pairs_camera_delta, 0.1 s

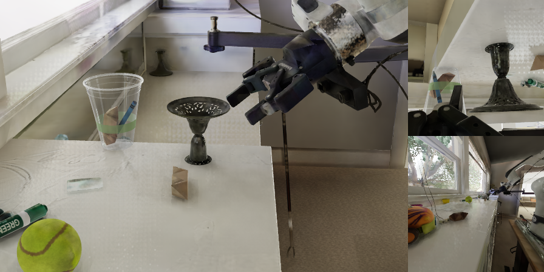R 51 -39 858, -81 59 -2, 27 34 -90, 88. Camera 344, 0 -93 -36

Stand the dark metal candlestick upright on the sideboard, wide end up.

position x=+5 y=-3 z=-5 rotation rx=-0.9 ry=+0.5 rz=-0.3 grip=-1
